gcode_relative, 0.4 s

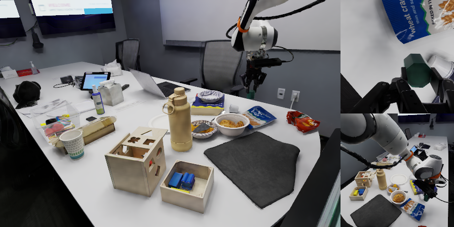R 527 -414 129, 3 1 -100, 56 83 3, 37. Camera 68 550 495, 69 -59 -42, -68 -73 -9

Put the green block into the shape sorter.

G91 G1 X-5.8 Y105.6 Z15.0 A0.0 B0.1 C-4.0 S0.5
